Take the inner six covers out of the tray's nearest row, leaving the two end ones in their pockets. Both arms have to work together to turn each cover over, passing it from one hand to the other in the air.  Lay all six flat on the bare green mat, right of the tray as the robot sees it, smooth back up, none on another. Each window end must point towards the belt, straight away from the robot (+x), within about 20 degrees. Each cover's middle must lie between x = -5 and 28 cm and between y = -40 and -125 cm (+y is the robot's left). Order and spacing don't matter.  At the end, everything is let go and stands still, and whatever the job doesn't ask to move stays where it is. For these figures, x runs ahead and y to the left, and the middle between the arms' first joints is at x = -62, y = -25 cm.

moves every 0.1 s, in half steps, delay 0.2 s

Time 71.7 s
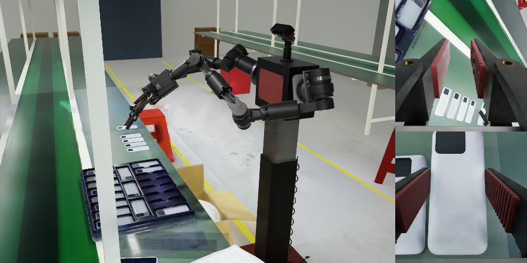C520 R383710837446581479468503595054e502619892 L427630690424563516450427547022e544620631

hold
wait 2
L502538501490502498500e503510503
L512630496461512490500e511528517
L530732483431522479500e520548533
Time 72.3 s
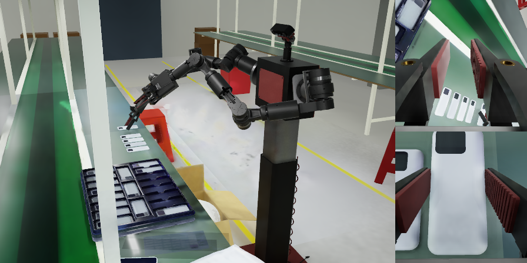C520 R383711838446582480466501594054e502617893 L427631690424563516450428548022e545621632

L554784469414528473500e530560545
L570774455410534472500e536564547
L568718452423532476500e534554542
L546634466452520485500e524534528
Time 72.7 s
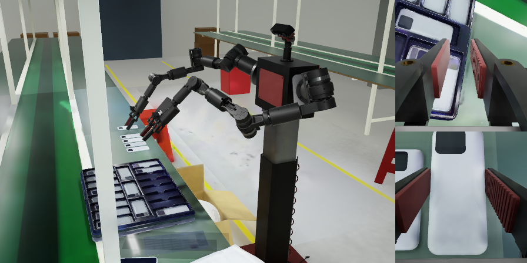C520 R383711838446582480466501594054e502617893 L434677685435575492455469584022e548629637

L521554484479508492500e510514514
L505510498
hold
hold
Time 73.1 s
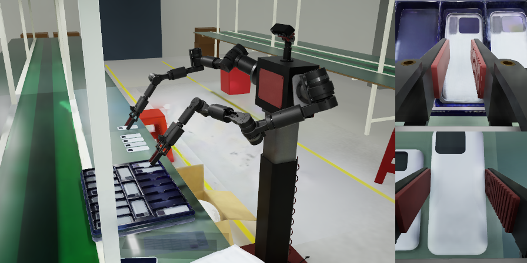C520 R383711838446582480466501594054e502617893 L442701679440577478465500594022e553636642

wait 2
R500506500 L497508501500500500491
R502512501 L497516501500502500491
R502514501 L500520500500502500493
R502514501 L500522500
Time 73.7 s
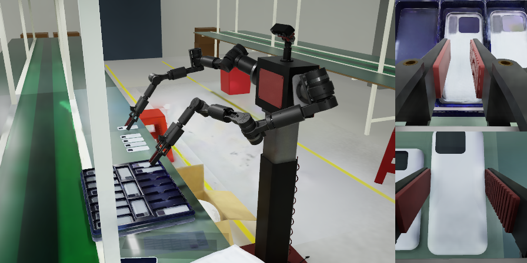C520 R384711838446582480466501594054e502618892 L442702679440577478465500594017e553636643

R502512501 L500522500500502500500e496496488
R502512501 L500522500e495492485
R502514501 L498518495
R502518501 L499516497
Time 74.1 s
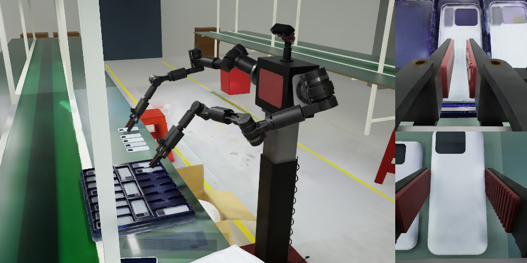C520 R384714838446582480466501594054e502619892 L442706680440577478466500594012e553637642

R500514500 L500514500
R498512499 L500512500
R498508499 L500510500e495492492
R500506500 L502508501e493488491
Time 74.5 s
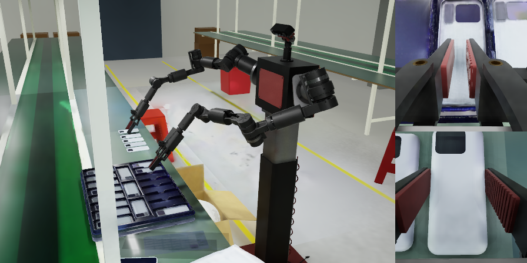C520 R384717838446582480466501594054e502620892 L441708679440577478467500594012e553636642

R500502500500500500514 L500504500500502500523
R500500500500500500512 L502504501500500500523
R500500500500500500510 L502504501501500498518
L502504501501500498506
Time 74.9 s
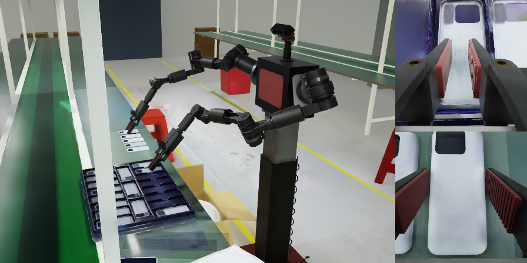C520 R384718838446582480466501594059e502620891 L441709679439576479467500594023e552635641

L504504501500500500505
L504504499
L503504499
R500494500 L503498499
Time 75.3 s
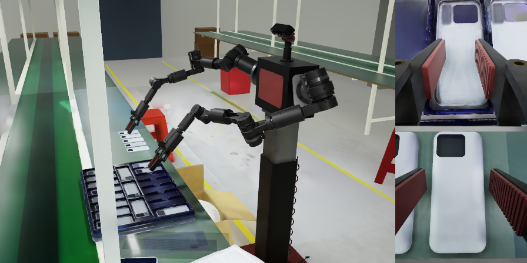C520 R384718838446582480466501594064e502620891 L441709679438576479467500594031e552635641

R500488500 L504494499
R499480502500500500507 L501484496
R500476500500500500507 L496476494
R500472500500500500506 L495472496
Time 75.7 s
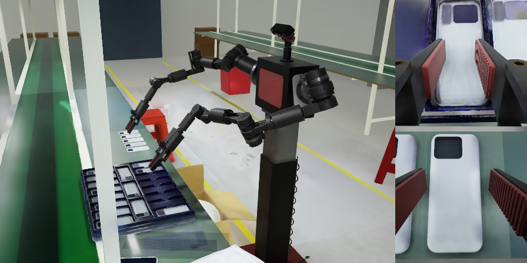C520 R384717838446582480466501594064e502620892 L442708679439576479467500594031e552635640

R500472500 L498472499e485474488
R500472500 L500472500e486472486
R502474501 L497470497
R499484502 L498482499
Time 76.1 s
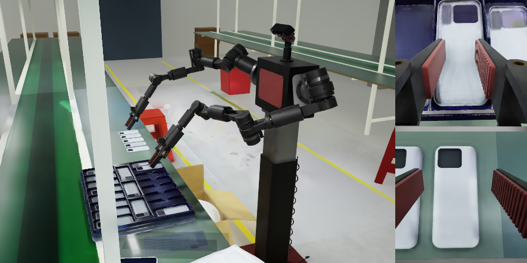C520 R384711838446582480466501594068e503618893 L441703679439577479467500594031e550632639

R500494500 L500494500
hold
hold
hold
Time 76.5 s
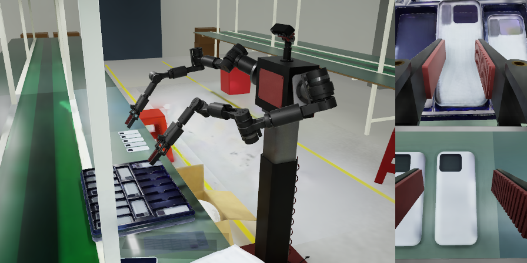C520 R384708838446582480466501594068e503617894 L441700679439576479467500594031e549629637

L493492502504498501500e497494497
L478466509515494505500e488476485
L458428517526490511500e480454474
L442392519536486517500e475434463
L436366524544482520500e474418454
L438348524551480518500e477406451
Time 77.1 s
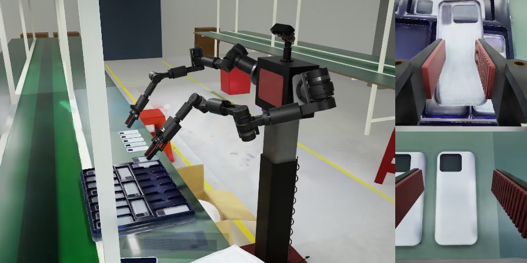C520 R384708838446582480466501594068e503617894 L436691681436576486461485591031e546623634

L446338525553482517500e483400447
L458338521552482515500e492402446
L470348517549484511500e498408452
L482366515543486509500e502422458
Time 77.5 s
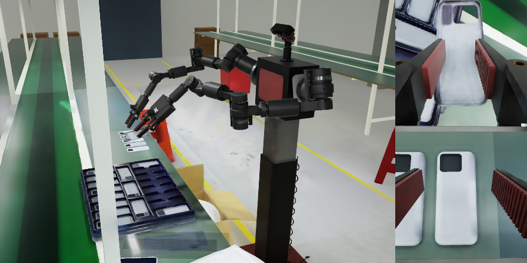C520 R384708838446582480466501594068e503617894 L424661688428570503453448571031e542605624

L490396509534490506500e505440468
L496438505520494503500e505464481
L496474499508498501500e503484492
L498494499
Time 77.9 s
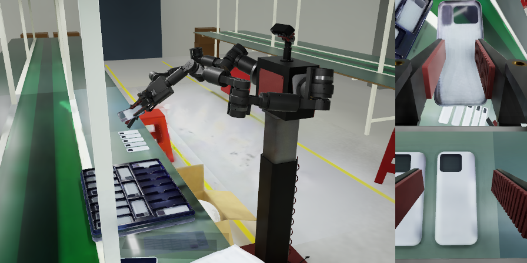C520 R384708838446582480466501594068e503617894 L421637691424563516450428548031e542591616

hold
hold
hold
R498498499496504499500e501506498
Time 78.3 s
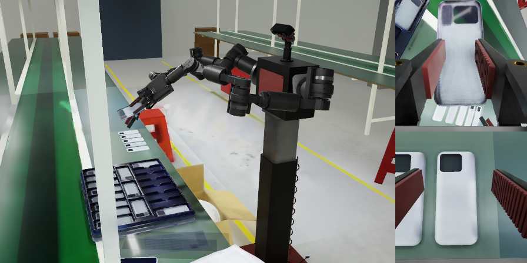C520 R384708838446582480466501594068e503617894 L421635691424562517450427546031e543590615

R492494493486510497500e505522498
R484488479474518497500e512546491
R481486463458526493500e515570482
R481488440444528490500e516590468
R484488409431530485500e513608447
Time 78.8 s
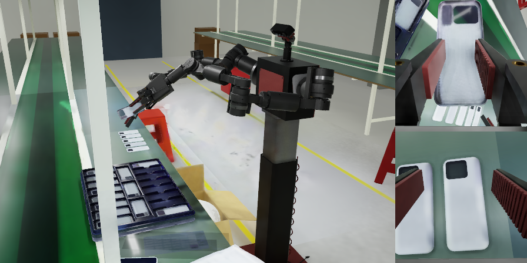C520 R382707835446580474475514596068e504624892 L421635691424562517450427546031e543590615

R491486371418528479500e508620420
R499478327410522474500e501624392
R510466286404516471500e497618363
R521442248398508469500e493606338
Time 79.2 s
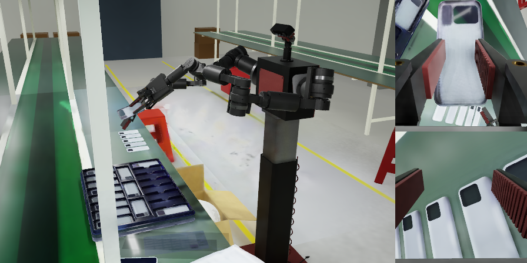C520 R380704815448567447498562579068e507644879 L421635691424562517450427546031e543590615

R537414222397498467500e490584316
R554384211399488468500e491560301
R570358215404482471500e495534296
R583338230410478472500e503510303
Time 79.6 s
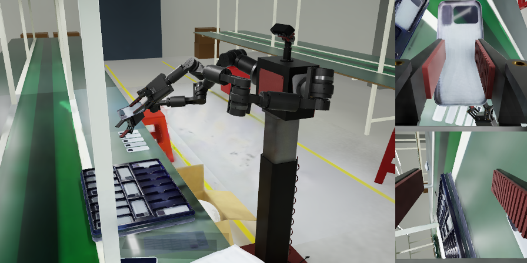C520 R386692764457527414520596520068e506663846 L421635691424562517450427546031e543590615

R593330261420474475500e510490321
R596338301431474479500e514476343
R587358342445476482500e517472372
R571390387460482488500e517474406
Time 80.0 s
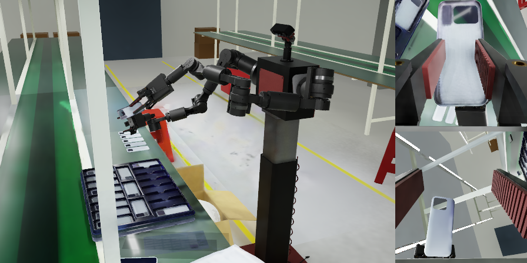C520 R403660713472477407539586468068e506666810 L421635691424562517450427546031e543590615

R543432435477490494500e513484445
R517474476492496497500e506494479
R504494495
hold
